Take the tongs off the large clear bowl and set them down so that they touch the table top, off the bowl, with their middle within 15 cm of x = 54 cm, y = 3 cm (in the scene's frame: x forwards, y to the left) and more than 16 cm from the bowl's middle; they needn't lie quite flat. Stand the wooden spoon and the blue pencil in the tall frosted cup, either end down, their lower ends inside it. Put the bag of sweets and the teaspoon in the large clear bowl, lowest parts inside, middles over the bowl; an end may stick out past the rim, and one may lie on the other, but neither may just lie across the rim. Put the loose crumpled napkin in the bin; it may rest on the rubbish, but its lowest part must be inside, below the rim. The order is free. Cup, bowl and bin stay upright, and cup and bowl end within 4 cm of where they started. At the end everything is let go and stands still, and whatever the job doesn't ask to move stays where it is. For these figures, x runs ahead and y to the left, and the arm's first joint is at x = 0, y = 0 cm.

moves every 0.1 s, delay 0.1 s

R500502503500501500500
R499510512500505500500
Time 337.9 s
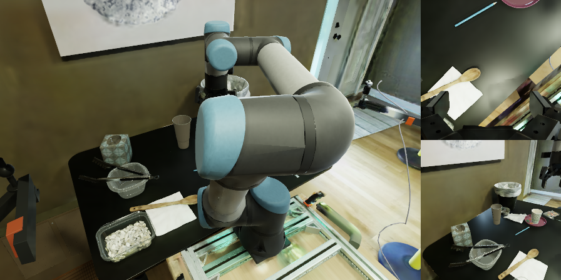C535 R503609451500600500597500474085

R498521524500511500500
R497534535500517500500
R496544542499521500500
R496555546499525500500
R496564547499527500500
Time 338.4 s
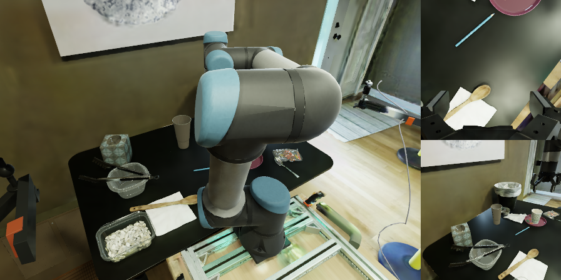C535 R502626469500600501584500446085

R496571544500529500500
R495575539499530500500
R496577532499530500500
R497576525499529500500
R497571518499527500500
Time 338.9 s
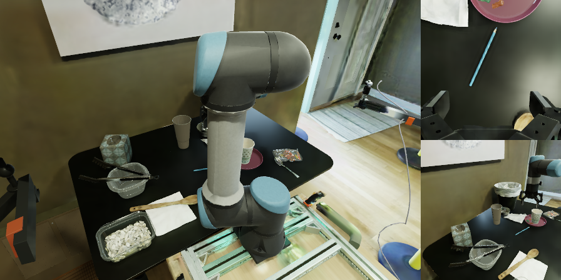C535 R500659486500600501551501414085

R498564511499524500500
R498554506499520500500
R499542502499515500500
R499527499499510500500
R500513497499504500500
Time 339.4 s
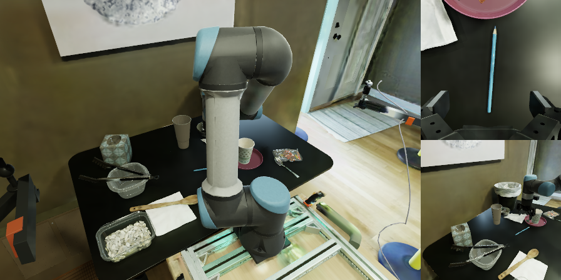C535 R500678489500600500528500404085

R500505496
R500503497
R500502497
R500502497
R500501498
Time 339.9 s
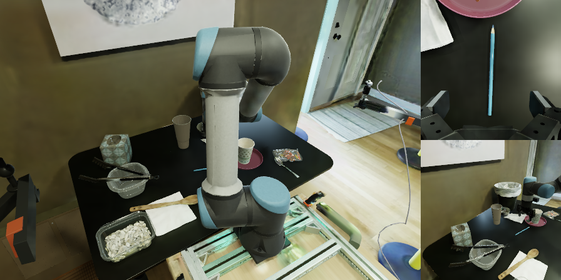C535 R500679489500600500527500404085

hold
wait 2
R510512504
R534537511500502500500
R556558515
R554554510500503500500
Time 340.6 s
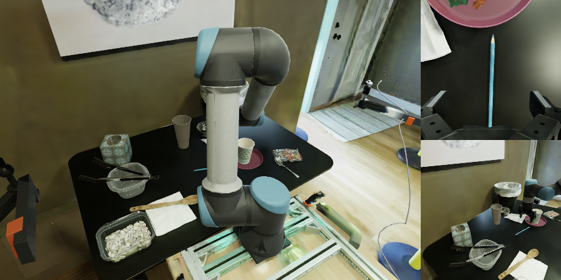C535 R510690492500600500525500403085

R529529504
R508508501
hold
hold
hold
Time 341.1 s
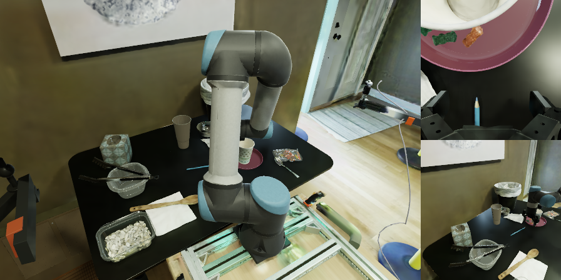C535 R517697493500600500524500403085

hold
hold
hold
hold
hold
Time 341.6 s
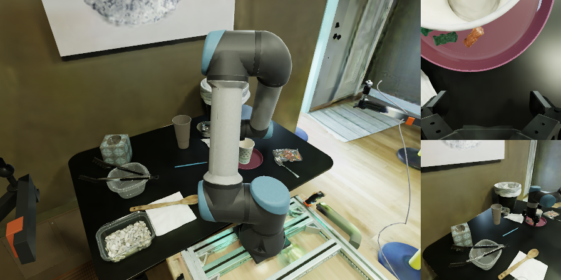C535 R517697493500600500524500403085

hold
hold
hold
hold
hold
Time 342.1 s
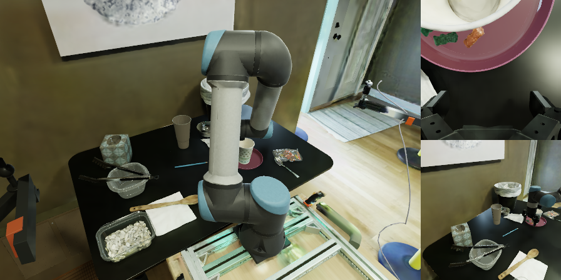C535 R517697493500600500524500403085

hold
R477500508
R430500519
R409500521
R438500511
R481501502
hold
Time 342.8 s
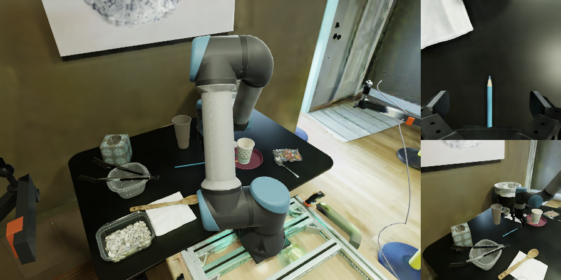C535 R493697499500600500524500403085

hold
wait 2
R499505499500500500460
R499511499500499500460
R499517499500499500460
R499517499500500500460
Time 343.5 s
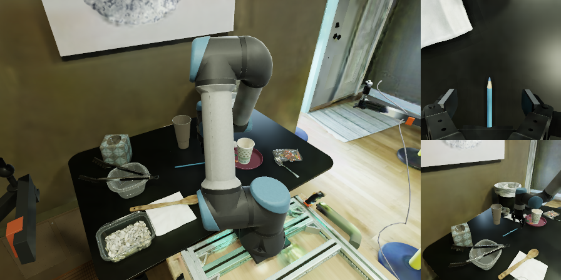C535 R493701499500600500525500403049

R499512499500500500473
R499509499500500500482
R499508498500500500492
R499508498
R499505498
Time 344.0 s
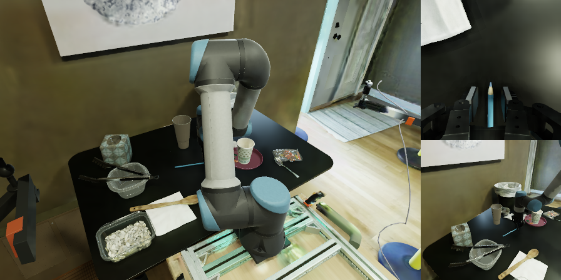C535 R493705499500600501524500403026

R499503499499500500474
R499501499499500500474
R499501499500500500475
R499501499500499500490
R499501499500499500494
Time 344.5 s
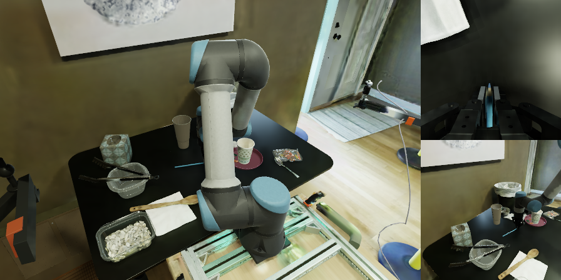C535 R493705499500600500524500403006

R500501499499500500494
R500501498500500500494
R500501498
hold
hold
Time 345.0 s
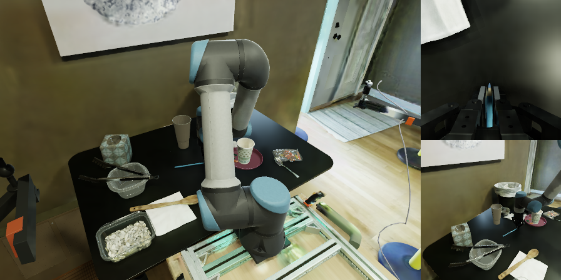C535 R493705499500600501525501403006

hold
R498485499
R497469499
R486453503503496495494
R476449507506492490494
R465449511508489486494
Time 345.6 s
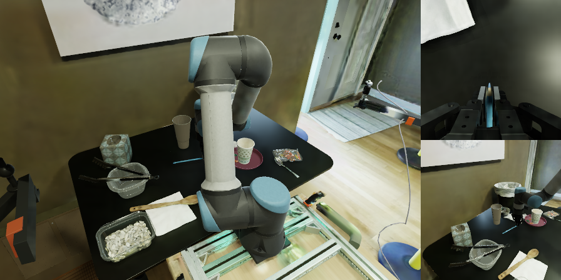C535 R488692499506600503529501404006

R462451512508489485494
R460452513509488485494
R460452512510488484494
R460451512510488485494
R460451512509488484494
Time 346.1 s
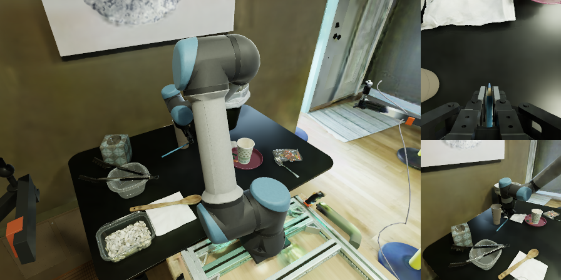C535 R471671504528594519547504412006

R460451513509488485494
R460451512509488484494
R460453512509488485494
R460453512509488485494
R466461510508490487494
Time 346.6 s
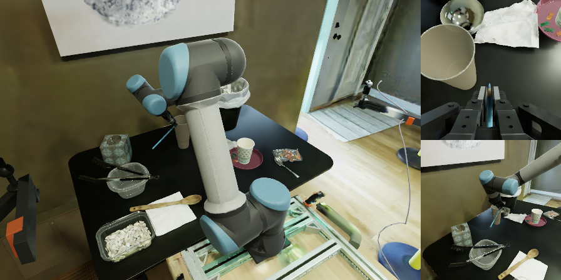C535 R451648510545580540565502424006

R472467508506491489494
R485482504503495494494
R493492502501498498494
hold
hold
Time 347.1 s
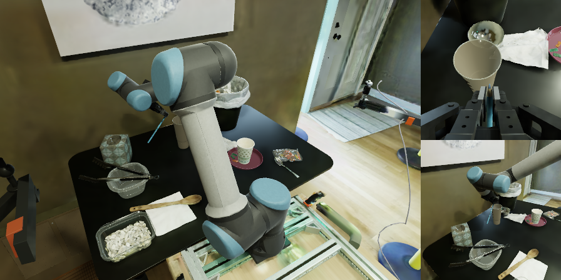C535 R446642511548574546569500428006

hold
hold
R505493509503498497494
R510488517506497495494
R520478530511494491494
R525474536514493489494
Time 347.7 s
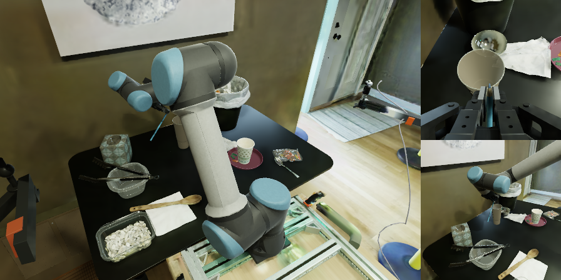C535 R449638517550569553572501430006

R530470541516492486494
R529471542516492486494
R530471542515492486494
R529471541515492487494
R526475535513493489494
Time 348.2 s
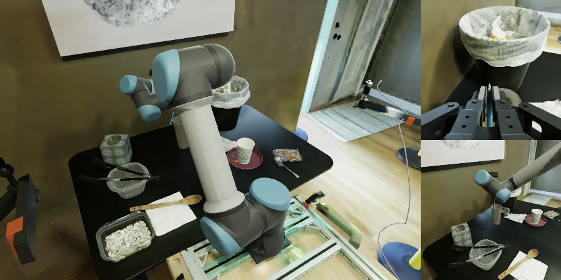C535 R463622538553538576582501442006

R522479530511494490494
R513495517506497494494
R506507507502499497494
R501516500
R500517500
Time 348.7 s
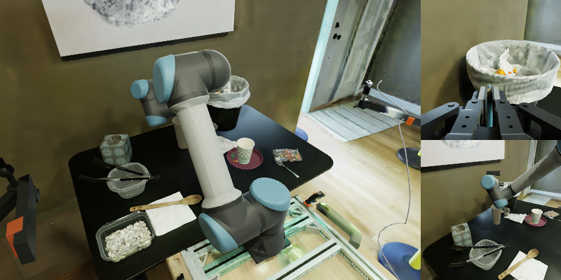C535 R467621543552529580584500446006

R500518499
R500518499
R500517498
R500518499
R500518498
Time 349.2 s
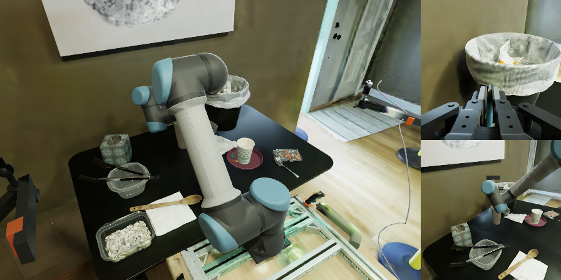C535 R467628543552529580584500446006

R500518499
R500518498
R500518499
R500518498
R500517498
